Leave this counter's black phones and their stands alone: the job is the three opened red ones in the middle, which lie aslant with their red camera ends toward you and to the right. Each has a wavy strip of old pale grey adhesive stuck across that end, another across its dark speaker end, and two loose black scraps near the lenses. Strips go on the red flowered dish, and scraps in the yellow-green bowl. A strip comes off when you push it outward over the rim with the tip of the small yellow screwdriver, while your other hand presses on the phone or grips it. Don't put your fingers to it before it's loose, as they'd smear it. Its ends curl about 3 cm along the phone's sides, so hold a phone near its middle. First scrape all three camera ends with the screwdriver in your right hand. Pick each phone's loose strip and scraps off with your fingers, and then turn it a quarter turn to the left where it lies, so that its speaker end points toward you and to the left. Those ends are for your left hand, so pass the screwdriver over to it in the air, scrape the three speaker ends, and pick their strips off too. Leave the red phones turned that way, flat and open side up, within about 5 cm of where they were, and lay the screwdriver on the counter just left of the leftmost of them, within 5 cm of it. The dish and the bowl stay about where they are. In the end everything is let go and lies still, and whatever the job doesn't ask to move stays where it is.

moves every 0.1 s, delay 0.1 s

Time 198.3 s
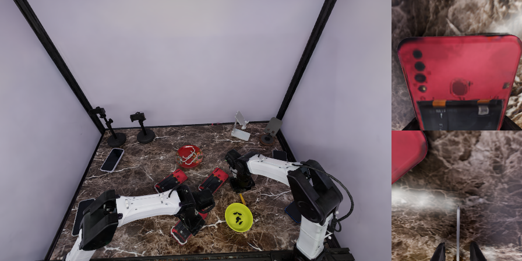C546 R543705342499600499597501524025 L483705307501600498574498432081

L499500502
L499500502
hold
R500500500499500499475 L499500501500500500514
R500500500499500499475 L499499501500500500514
R500500500499500500488 L499500500500500500512
L502499501
L503499501
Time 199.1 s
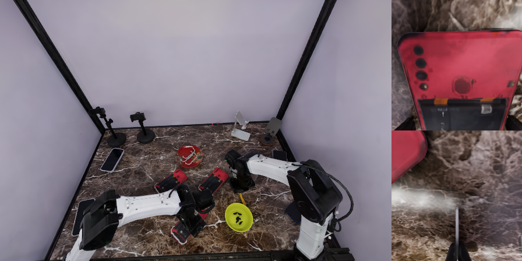C546 R543705342499600499597501524002 L482705307499600497574498432093

L503499501
L503499501
L503499501
L504474502504500496500
L505449503508499492500
R501479503 L507437507520497483500
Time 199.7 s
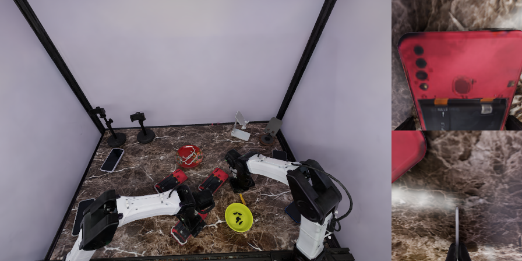C546 R543705342500600498597501524002 L482704307499600498574499432093

R502459506 L511427511531495473500
R502440508501501501499 L513430511539495466500
R501429505502502502499 L517441512542494463500
R487434495503510512499 L523450518543493462500
R471441487504517521499 L525452523543491461500
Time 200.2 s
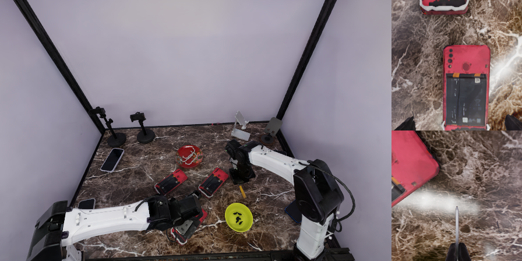C546 R541689348497600501597503522002 L480684309526589536576504435093

R456456482504525529499 L525450522539491463500
R445467482505530533499 L524447520535492465500
R436477483506532536499 L521449517528494470500
R431478488507533539499 L516454513522496476500
R429474495509534541499 L511463509516497482500
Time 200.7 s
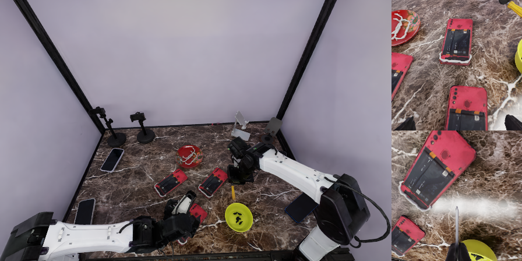C546 R530680340472596508596529496002 L485677314544563564581504441093

R429469501511535542499 L508470505511498487500
R434467505511532540499 L505476501508499491500
R439465507511530538499 L503480499506500493500
R453466511510525532499 L502483498505501495500
R464468512510522527499 L501484498504501495500
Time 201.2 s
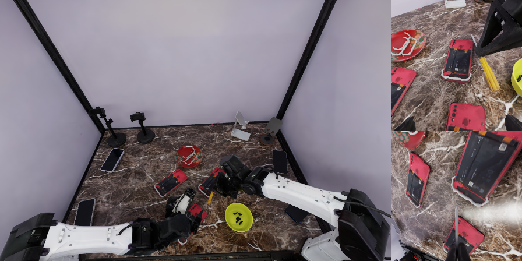C546 R509679334446580526574560469002 L487673316547553571583502444093

R477470512509516520499 L501486498503501496500
R485472511508511515499 L501490499502500497500
R490474508507507511499 L501496499
R493477506506504509499
R494479504506503508499 L499503500
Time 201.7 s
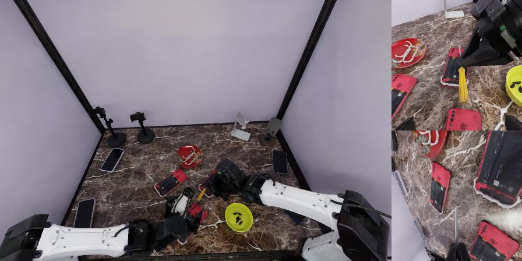C546 R503676336441571537560570461002 L488668315550548572582500443093

R494480503506502507499 L499503500
R495482502506502506499 L499503500
R496489501504501504499 L500503500
R498497501 L500503500
L500503500
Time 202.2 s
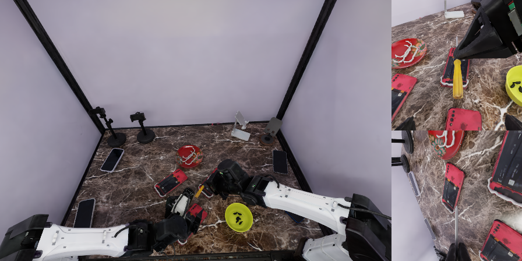C546 R501671336437565542555576464002 L488668315550548572582500443093

R500503500 L500503500
R500503500 L500503500
R501503499 L500503500
R500503499 L500503500
R500503499 L500503500
R500503499 L500502500
R500503499 L500502500
R500503499
R500503499
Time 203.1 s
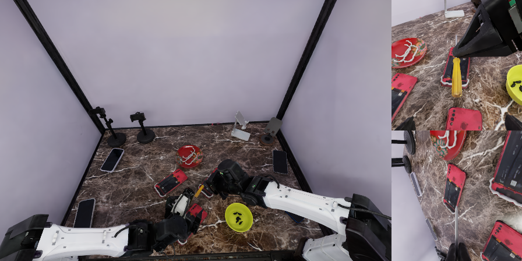C546 R501671337437565543554576464002 L487668315549548572582501443093

R500503499
R500503499
R501503499
R501502500
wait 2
L508501509500502499460
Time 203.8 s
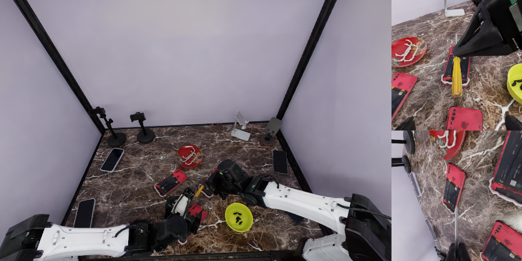C546 R501671337437565542554576464002 L487669315549549572582501443093

L516502518500503498460
L520503524500503498460
L523497528501502497474
L524489525502503496480
L524486522502503495493
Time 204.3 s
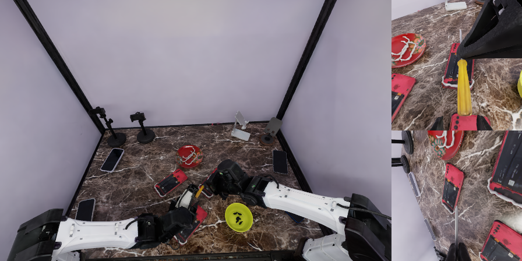C546 R501671336437565542555576464002 L490674322547552571582503443033

L519486517502502495500
L514487513502501496500
L511488507502501496500
L509487504502501496500
L508487504502501496500
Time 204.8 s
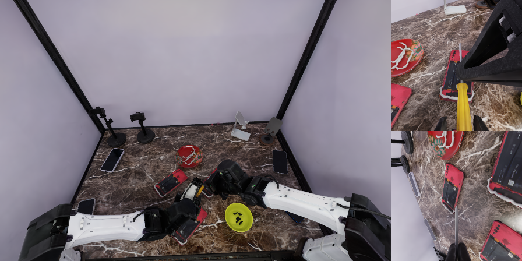C546 R501671336437566542555576464002 L493674327548551571582502443029

L508488504502501496500
L508488504502501496500
L507488503502501496500
L507488503502501497500
L504492502
L502495501
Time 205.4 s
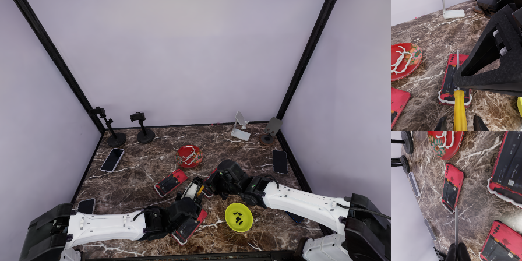C546 R501671336437566542555576464002 L495672327550549571582501443029

hold
hold
hold
L499500500500500500470
L499501500500500500470
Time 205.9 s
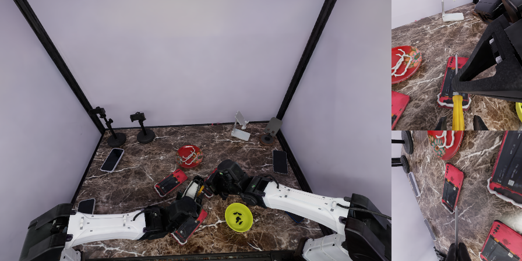C546 R501671336437566542555576464002 L496671328550548572582501442022

L499500500500500500486
L500500499500500500489
L500500499500500500489
L500500499500500500489
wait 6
R499499500500500500523
R499499500500500500523
R499499500500500500518
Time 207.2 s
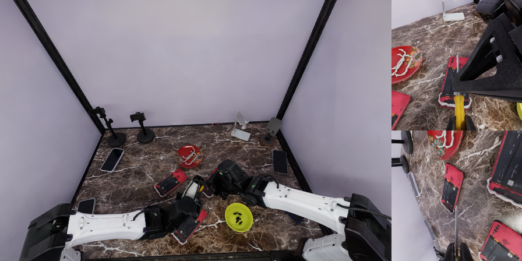C546 R501671336437566542555575464023 L495671328550548572582501443011

hold
hold
hold
R506493496
R513487491
R528481487497500497500
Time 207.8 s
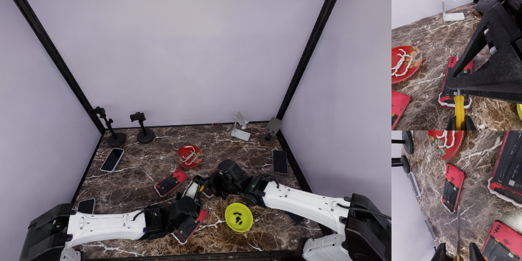C546 R502671336438566542555575464024 L495671328550548572582501443011

R541473485496500494500
R552492503488500483500 L500495502490496497490
R557515520480500472500 L500490504481491495490
R548545532471499463500 L501492506470486492490
R541569529465497457500 L500499507463482491490
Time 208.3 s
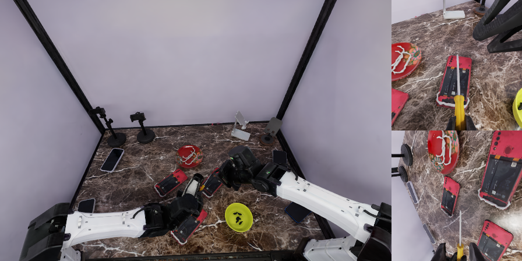C546 R516664346451578539564562455024 L497666330550552569584490447011

R522575518465496459500 L495517504457480493490
R510568513469496463500 L492532499453480496490
R504555509475497468500 L491537495451480496490
R502546508478498471500 L491532494450480495490
R507529496484498478500 L492527493450480494490
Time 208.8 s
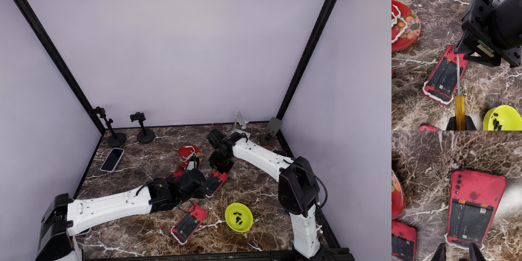C546 R515687360483598511580520443024 L498666335546571553589461477011

R513515486488499484500 L493523492450480493490
R518503478491499488500 L494522491450480493490
R515497481494499491500 L495521489450480493490
R511496487496499494500 L497519488450481493490
R509498488497499495500 L497517487450481492490
